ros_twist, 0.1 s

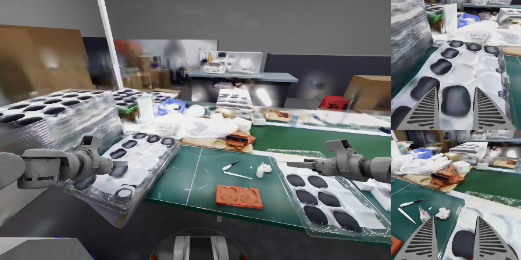R 313 -447 127, 77 25 -59, 27 -96 -6, 91. L 290 371 142, 76 -1 -65, 0 -100 1, 82. Base. Camera -236 24 613, 87 0 -50, 0 -100 0

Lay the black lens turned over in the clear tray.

right_twist: {linear: {x: 0.000, y: 0.000, z: 0.000}, angular: {x: 0.00, y: 0.00, z: 0.00}}
right_gripper: {position: 0.092}
left_twist: {linear: {x: 0.013, y: 0.002, z: -0.048}, angular: {x: 0.09, y: -0.08, z: 0.04}}
left_gripper: {position: 0.084}
cmd_vel: {linear: {x: 0.000, y: 0.000}, angular: {z: 0.00}}
